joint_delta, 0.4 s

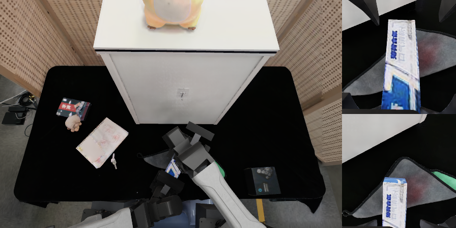R joints 39 94 92 -77 17 62, 252 -60 174, 34 -11 -94, -40 -92 -4, 73. L joints -71 75 42 -21 -35 -32, 169 0 72, 70 -27 -66, -43 -90 -9, 52. Camera 149 -8 901, 37 1 -93, 7 -100 1

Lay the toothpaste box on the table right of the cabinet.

R501503501494498503500 L492522528530472497459
